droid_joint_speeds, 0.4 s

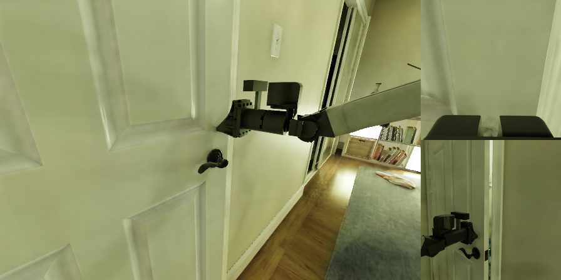R joints 4 137 111 25 2 1, 701 50 187, 100 5 -1, 5 -100 -2, 0. Camera 396 446 315, 62 -72 -31, -75 -66 0

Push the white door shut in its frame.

[-0.01, 0.24, 0.42, -0.11, -0.01, 0.00, 1.00]
